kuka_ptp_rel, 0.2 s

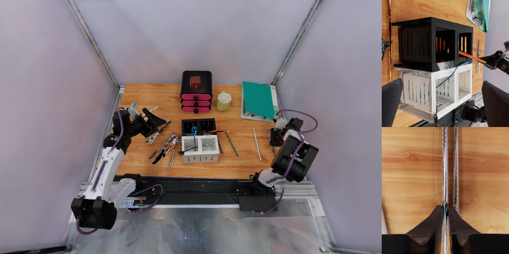R joints -34 85 42 -23 -17 -29, 255 -447 29, 49 0 -87, -3 -100 -1, 5. L joints -4 50 44 -24 33 -46, 259 175 234, 69 -59 -43, 0 -58 81, 84. Camera -183 6 943, 52 2 -86, 0 -100 -2

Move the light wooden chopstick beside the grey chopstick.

R: PTP_REL {A1 -0.18, A2 0.64, A3 -0.65, A4 1.26, A5 -0.09, A6 -0.17}
R: GRIP(0.0)
